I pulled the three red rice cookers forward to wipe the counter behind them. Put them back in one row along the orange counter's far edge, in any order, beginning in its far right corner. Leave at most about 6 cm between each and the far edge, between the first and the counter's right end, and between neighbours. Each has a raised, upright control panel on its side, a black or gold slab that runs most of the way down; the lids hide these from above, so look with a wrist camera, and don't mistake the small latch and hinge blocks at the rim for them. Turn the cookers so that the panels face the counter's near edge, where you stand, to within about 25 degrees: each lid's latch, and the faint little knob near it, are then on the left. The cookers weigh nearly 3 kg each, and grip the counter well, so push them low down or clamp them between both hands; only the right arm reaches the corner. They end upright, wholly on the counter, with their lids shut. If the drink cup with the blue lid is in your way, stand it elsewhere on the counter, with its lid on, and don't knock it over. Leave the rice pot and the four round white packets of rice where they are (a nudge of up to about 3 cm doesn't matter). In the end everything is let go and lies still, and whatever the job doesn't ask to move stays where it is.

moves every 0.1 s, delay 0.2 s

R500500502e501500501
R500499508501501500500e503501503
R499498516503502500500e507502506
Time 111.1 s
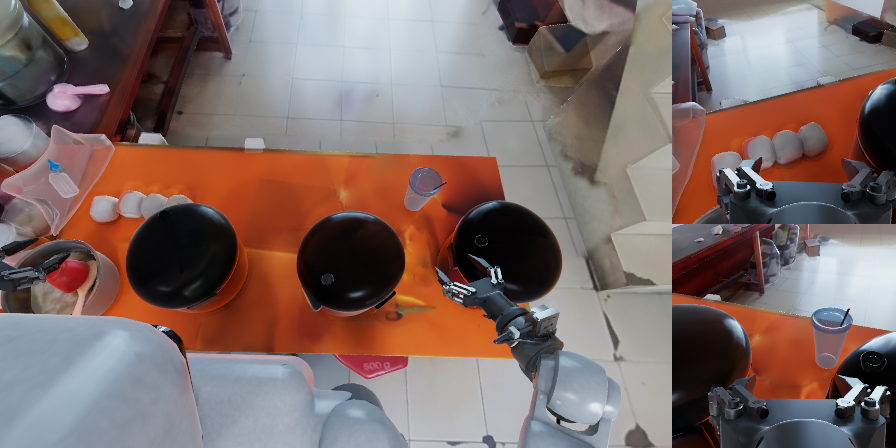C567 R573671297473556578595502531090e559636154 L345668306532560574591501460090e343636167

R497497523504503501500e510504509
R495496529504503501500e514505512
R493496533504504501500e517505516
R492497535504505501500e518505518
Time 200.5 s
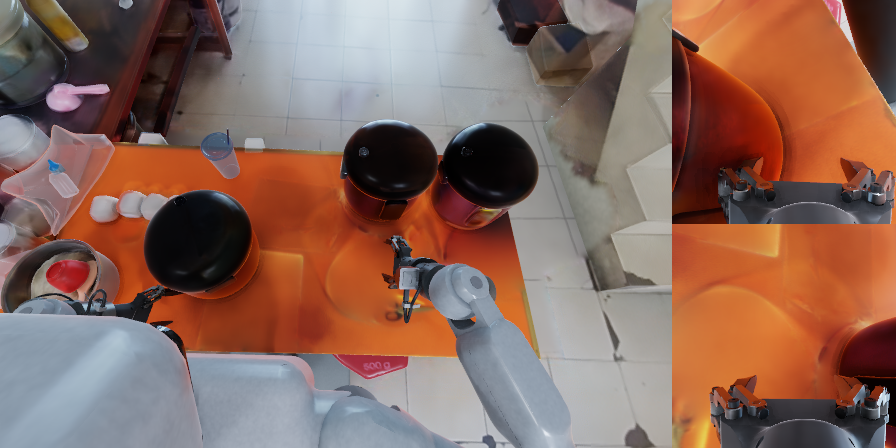C567 R540700308475586544505456590088e589624188 L397721278546586521465540415088e325622188

L515493512503498497500
L514493511502498497500
L514493512503498497500
L518494515502496496500e493503517
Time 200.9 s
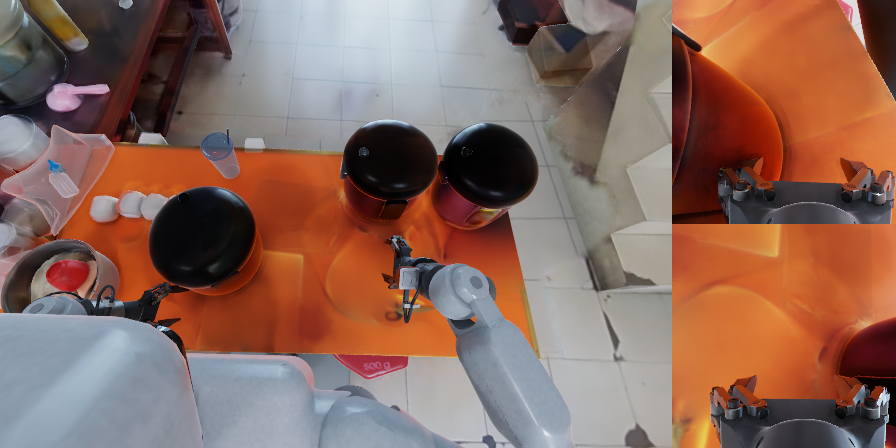C567 R540700308475586544505456590088e589624188 L401721279547585522469540414088e323623193

L520492516503497496500e492502518
L518492516503498497500
L513493512503498497500
L512494512503498497500
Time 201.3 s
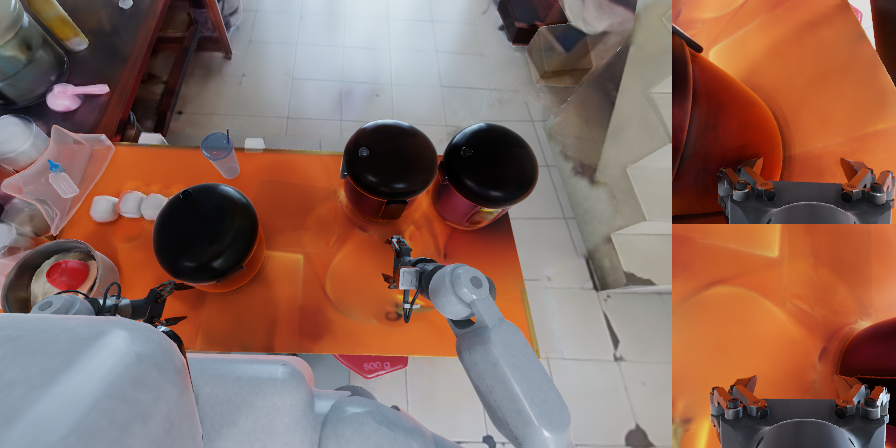C567 R540700308475586544505456590088e589624188 L405721281548585523473539412088e321623197

L511493513502497497500
L510493513502497498500
L510494514503498498500
L511494514503498498500
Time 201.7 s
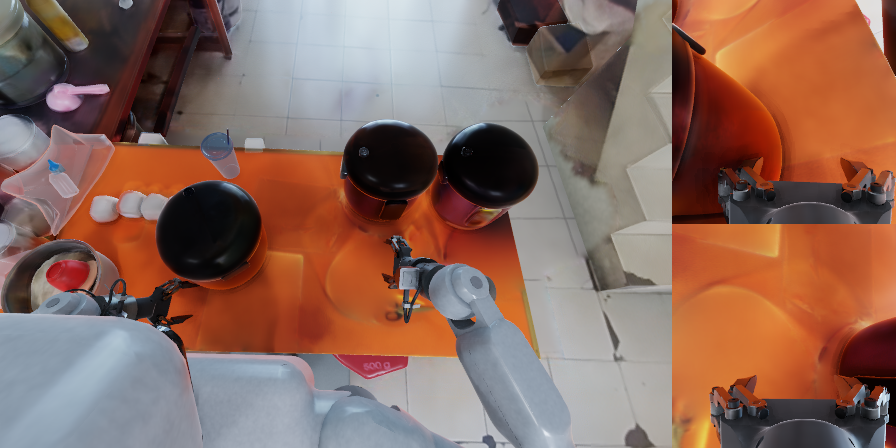C567 R540700308475586544505456590088e589624188 L408721282549584524477539411088e319623201

L512494517503496497500e495501516
L511493517504497497500
L507494514503497498500
L508494514503497498500
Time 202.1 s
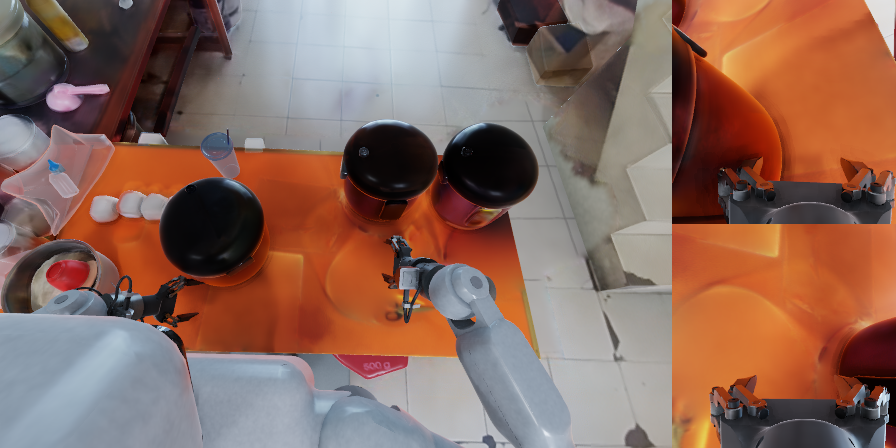C567 R540700308475586544505456590088e589624188 L412720284550583524480538410088e318624207

L507493515503497498500
L506492515503497498500
L507492515504497498500
L507493516504497498500
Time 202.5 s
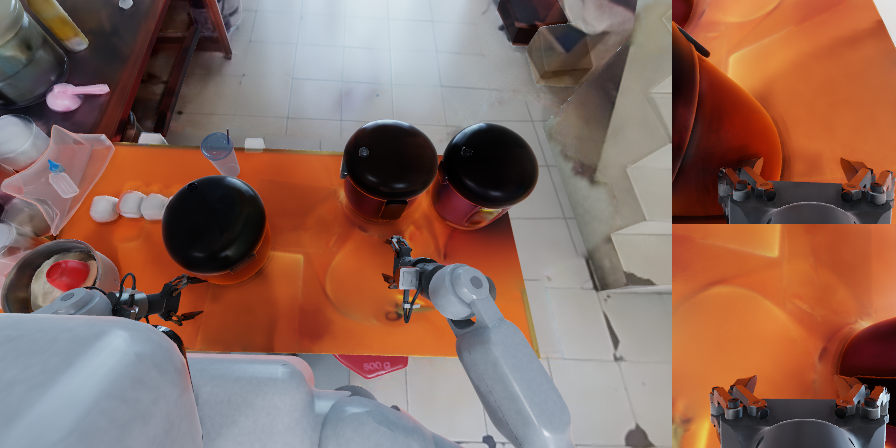C567 R540700308475586544505456590088e589624188 L415720285551582525484537409088e317623211

L507493516503497499500
L506494516503497499500
L506494517504497498500
L506495517504497498500
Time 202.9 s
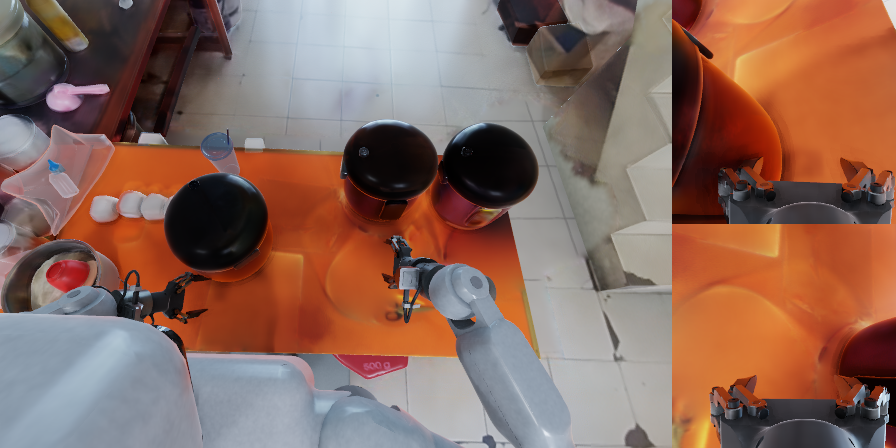C567 R540700308475586544505456590088e589624188 L418719286551582526488537408088e316623216

L505495518503497499500
L504496517503497499500
L504496518504497499500
L503496518504496499500
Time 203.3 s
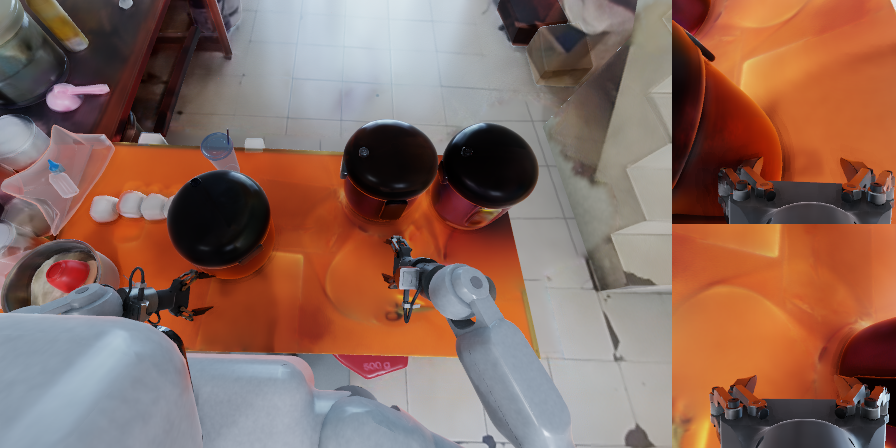C567 R540700308475586544505456590088e589624188 L421719288553581527491537407088e316622222

L500495517504497500500
L500495517504497500500
L501495517504497499500
L501496518504498499500
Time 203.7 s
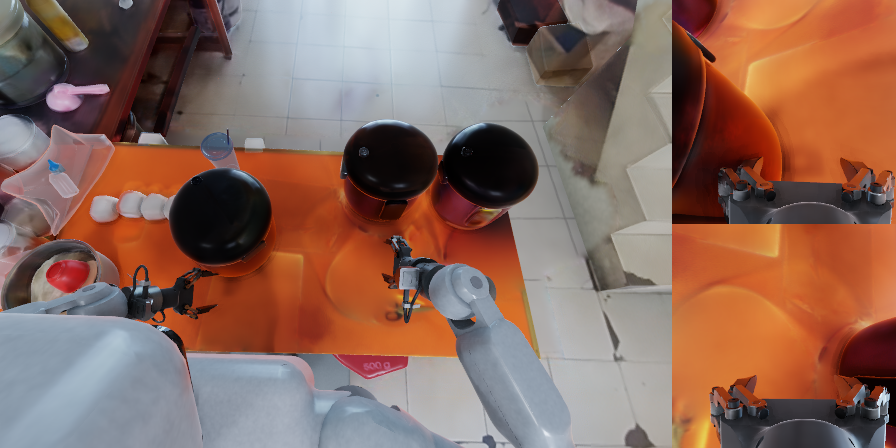C567 R540700308475586544505456590088e589624188 L423719289553580528494536407088e315620227

L499496516504498500500
L498496516504498500500
L498496516504497500500
L499496517504497500500
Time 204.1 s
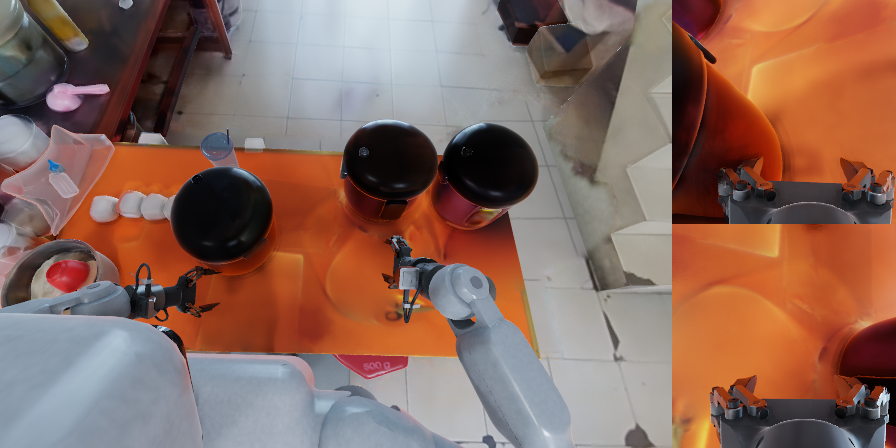C567 R540700308475586544505456590088e589624188 L425719290553580529496536407088e316619231

L499496517504497500500
L499496517504497500500
L499497518504497499500
L499497518504497499500
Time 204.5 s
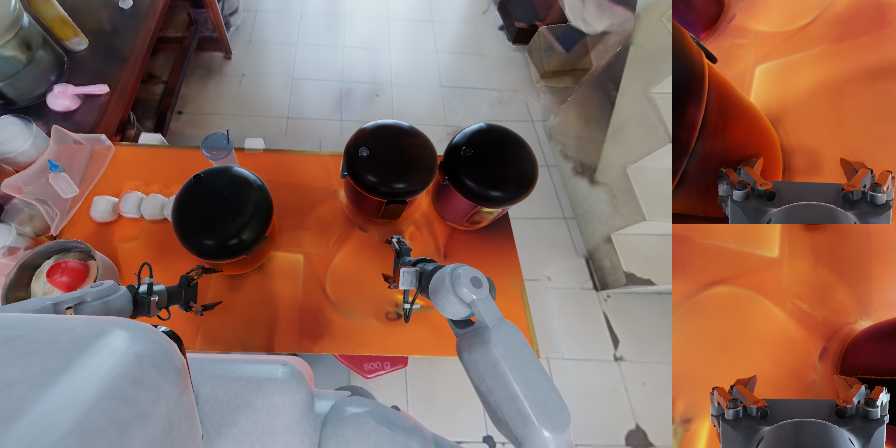C567 R540700308475586544505456590088e589624188 L426718291553579529498536407088e316619234

L499497518504497500500
L498496518504497500500
L498496518504497500500
L498496518504498500500
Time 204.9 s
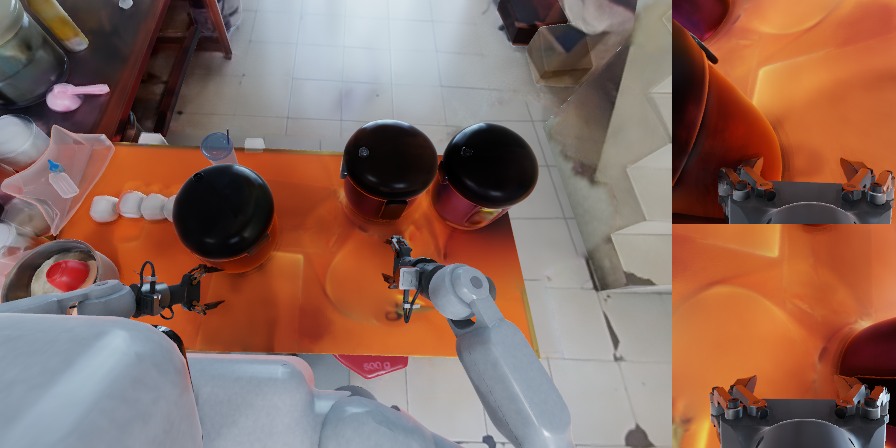C567 R540700308475586544505456590088e589624188 L428719292554579530500536407088e316618238

L497496518504498501500
L495496517504498501500
L495496517505498500500
L495495517505498500500
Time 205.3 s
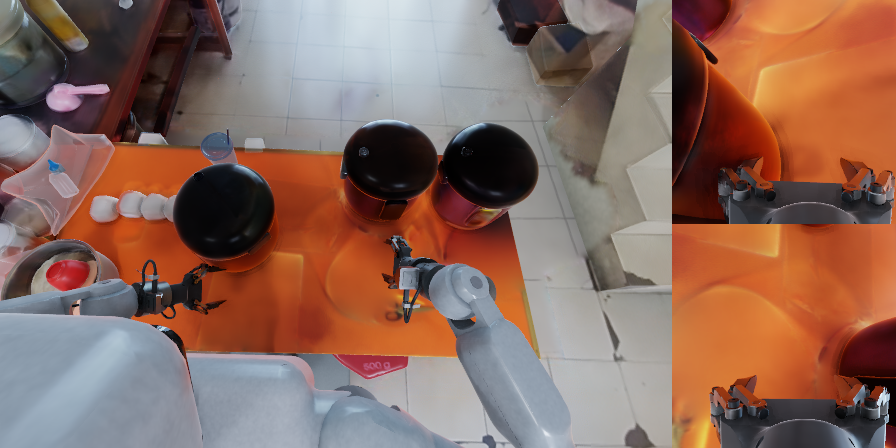C567 R540700308475586544505456590088e589624188 L428719293554579530500535406088e316617240

L500500500500500500500
hold
hold
L499499502
L499499502
L499499502
L499499502
L500500502
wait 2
L499500502
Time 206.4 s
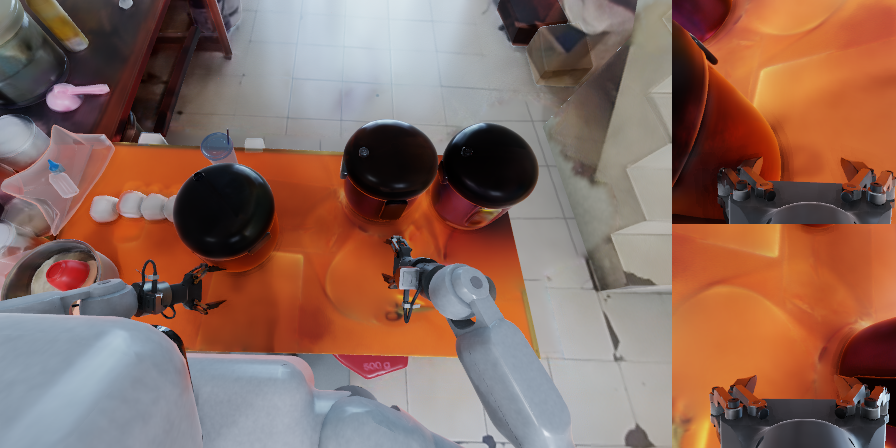C567 R540700308475586544505456590088e589624188 L429719293554579530500535406089e316618239

hold
L494500500501503500500
L488501498501505500500
L484503497500505500500
L485504495500506500500
L485504497500506500500
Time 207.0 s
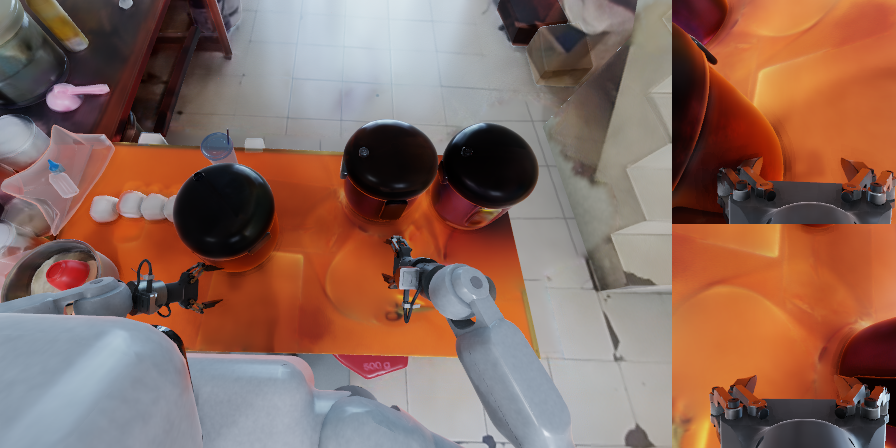C567 R540700308475586544505456590088e589624188 L426718293556578528495537407089e316619233

L484503498500506500500
L484503500500506500500
L485503500500505500500
L485504501500506501500
